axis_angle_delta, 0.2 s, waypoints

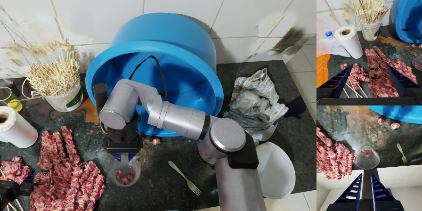R 332 -10 193, -21 2 -98, -9 -100 0, 27. L 343 331 196, 80 -19 -58, -25 -97 -2, 103. Camera 152 -9 959, 43 -17 -89, -15 -98 12

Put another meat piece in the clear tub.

right position: 0.1 -0.2 -0.1; rotation: -0.95 -0.06 -0.30 0.1; gripper: 2.8
